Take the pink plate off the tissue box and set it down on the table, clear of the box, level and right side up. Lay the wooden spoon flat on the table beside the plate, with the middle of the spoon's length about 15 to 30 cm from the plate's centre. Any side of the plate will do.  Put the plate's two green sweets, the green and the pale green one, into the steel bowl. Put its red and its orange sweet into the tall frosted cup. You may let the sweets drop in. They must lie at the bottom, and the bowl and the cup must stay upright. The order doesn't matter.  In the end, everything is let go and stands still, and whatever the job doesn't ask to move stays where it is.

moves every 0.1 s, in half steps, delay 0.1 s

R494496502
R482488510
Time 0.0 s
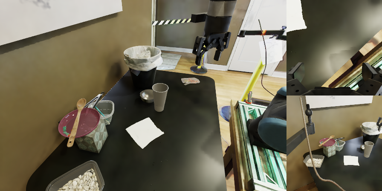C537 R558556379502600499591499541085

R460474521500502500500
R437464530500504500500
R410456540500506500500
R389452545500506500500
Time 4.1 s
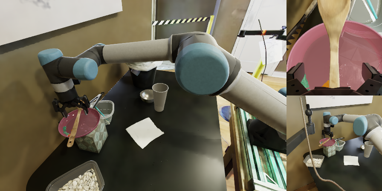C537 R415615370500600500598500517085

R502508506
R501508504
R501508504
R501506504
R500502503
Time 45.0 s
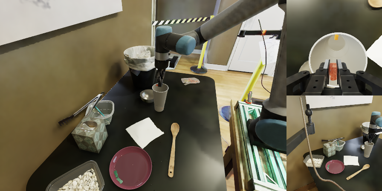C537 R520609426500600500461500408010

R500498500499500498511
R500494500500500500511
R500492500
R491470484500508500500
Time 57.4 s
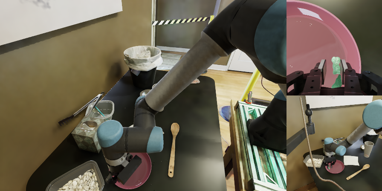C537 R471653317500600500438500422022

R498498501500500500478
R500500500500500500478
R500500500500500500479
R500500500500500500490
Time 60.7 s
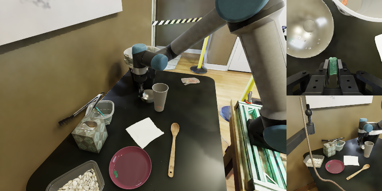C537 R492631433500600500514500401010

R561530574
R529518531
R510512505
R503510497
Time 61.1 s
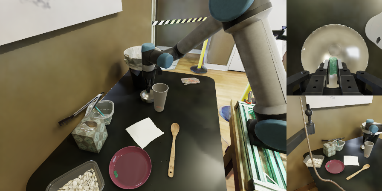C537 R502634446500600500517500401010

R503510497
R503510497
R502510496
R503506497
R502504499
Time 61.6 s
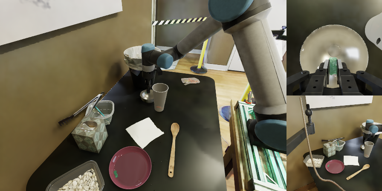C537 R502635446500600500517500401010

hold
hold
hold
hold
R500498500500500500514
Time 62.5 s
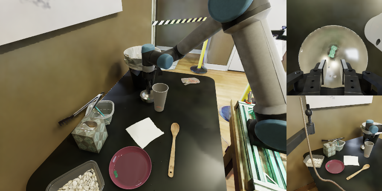C537 R502636446500600500517499401022

R490462488501494502500
R482456476501488502500
R478462468501486502500
R485476476500488500500
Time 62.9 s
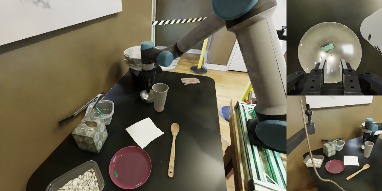C537 R501631443500600500522500402022

R492484491
R497492500
R496492501
R496492501
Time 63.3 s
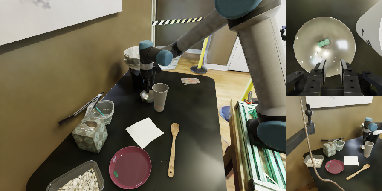C537 R500629441501600499525499403022

R498494501
hold
hold
hold
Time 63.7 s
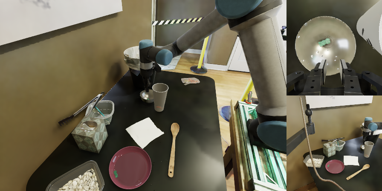C537 R499629441500600500525500403022

hold
R491500489500496500500
R469504461500480500500
R440508417500460500500
R412516370500438500500
R396520329500420500500
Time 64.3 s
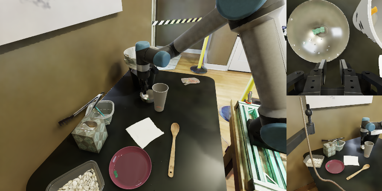C537 R492629431500600500540500409022

R390526291500406500500
R394528262500398500500
R407530240499394498500
R425530230499392498500
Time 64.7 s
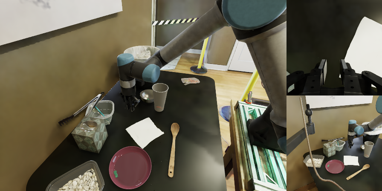C537 R473632393500600500584500446022

R449532231499394498500
R469532242500398500500
R489528265500410500500
R500524300500424500500
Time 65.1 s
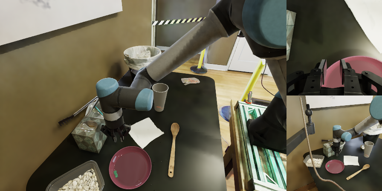C537 R464636345500600500600500509022

R508520346502442499500
R508516404502462499500
R505512459500484500500
R502510490
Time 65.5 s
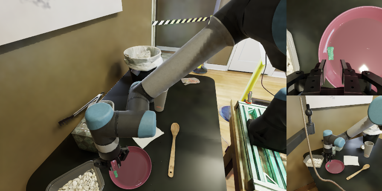C537 R465638320500600500591500542022

R500510500
R501508502
R501508502
R501506502
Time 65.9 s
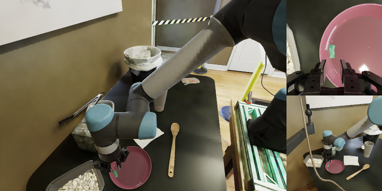C537 R465639319499600500590501543022

R501504502
hold
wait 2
R498528504
R495576510
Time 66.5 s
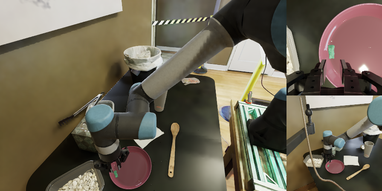C537 R465640319500600500591500543022

R495596512
R499562508
R500518503
hold
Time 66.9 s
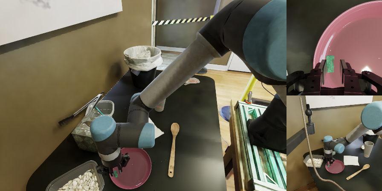C537 R465652321500600500591500542022

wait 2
R501500502
R504500502
R505500503
R505498503
R505498503
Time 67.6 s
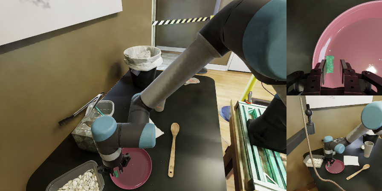C537 R465653321500600500591500542022

R504498502
R504498502
R505498503
R505498503
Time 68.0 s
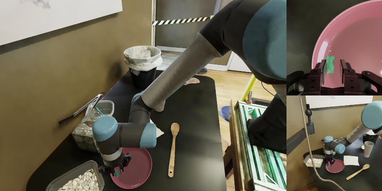C537 R466653321500600500591500542022

R505498503
R503496503
R505498503
R505498503
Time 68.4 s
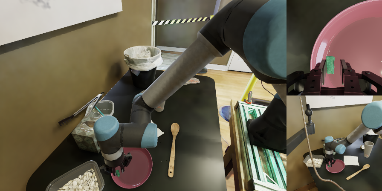C537 R467653322500600500591500542022

R507498505
R505498503
R504498502
hold
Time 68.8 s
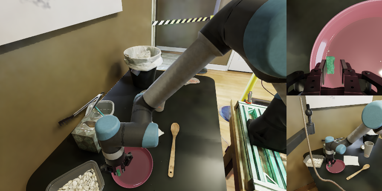C537 R467653322500600500591500542022

hold
hold
hold
hold
hold
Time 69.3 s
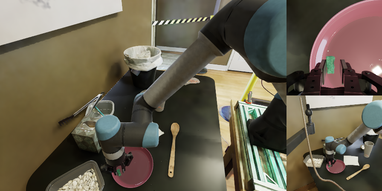C537 R468653322500600500591500542022

hold
hold
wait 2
R500484500
R500470500
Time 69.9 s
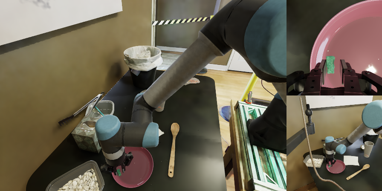C537 R468653322500600500591500542022

R500458500
R497458500
R497472500
R497488500
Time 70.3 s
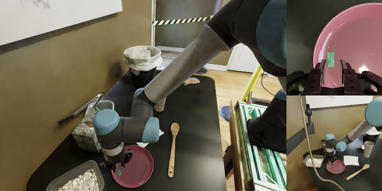C537 R468646322500600500591500542022

hold
hold
R497494500500500500480
R497490500500500500480
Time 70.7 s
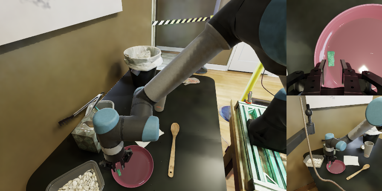C537 R468646322500600500591500542021

R497492500500500500481
R497496500
hold
hold
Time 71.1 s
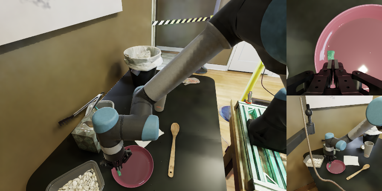C537 R468645322500600500591500542002

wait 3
R493514498498498504498
R482544491495498510498
R478558490493498514498
R488544492497500508498
R500520497
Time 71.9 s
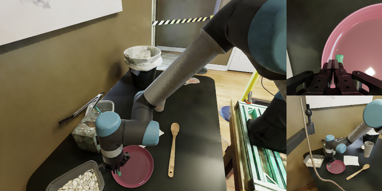C537 R464650321494600497590507543002

R507508499
R506508498
R506508498
R503506497
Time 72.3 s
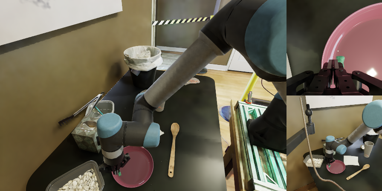C537 R464651321493600497590507543002

R502504499
hold
R503502500499498498520
R504500502499498498520
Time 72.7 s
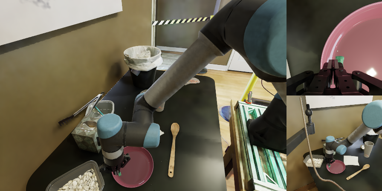C537 R464652321494600497590507543002

R505500503500500500519
R505500503500502500507
R503498503
R503496503
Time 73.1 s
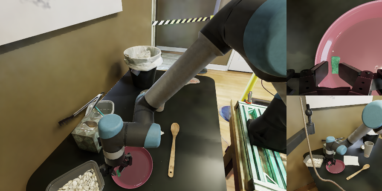C537 R465653321494600497590507543022

R502494506
R502494506
R500492506
R498492504
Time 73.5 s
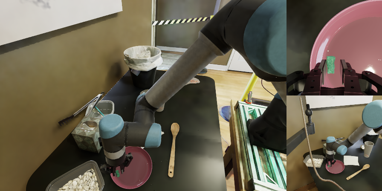C537 R466653321495600497590506543022

R497492503
R497492503
R497494503
R498496501
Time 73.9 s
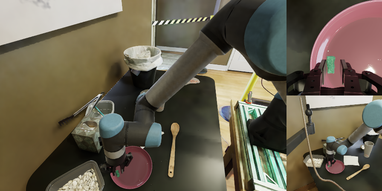C537 R466652322494600497590507543022

hold
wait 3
R499502498503498495500
R499502496507498489500
R499504496507498486500
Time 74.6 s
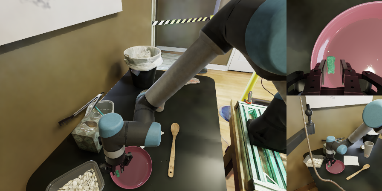C537 R466652322496600498590505543022

R503506497503500492500
R504508499
R507506499
R507506499
